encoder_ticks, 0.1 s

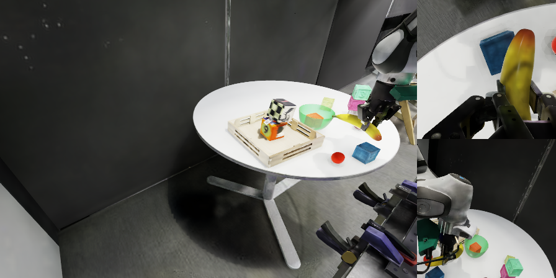R joints -14 11 -21 -143 9 152 -10, 380 -275 124, -1 2 -100, 55 83 1, 31. Camera 215 545 525, 67 -47 -57, -59 -81 -4
1884,2174,1810,424,2146,3773,1939,31

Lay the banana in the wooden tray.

1928,2141,1809,390,2111,3787,2002,0
